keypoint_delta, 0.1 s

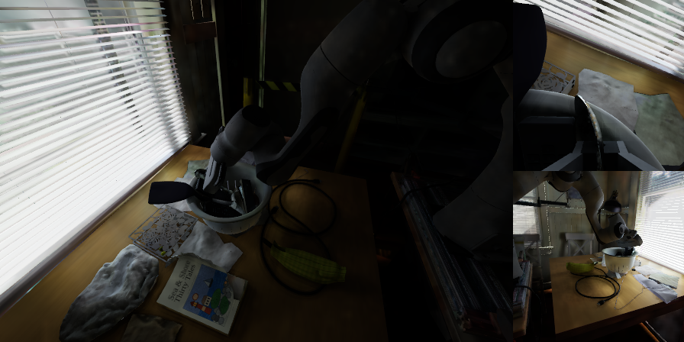R -151 431 521, -55 80 23, 5 -24 97, 4. Camera 607, 1 63 77, 100 -1 0

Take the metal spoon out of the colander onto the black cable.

R477458495504502503503504494
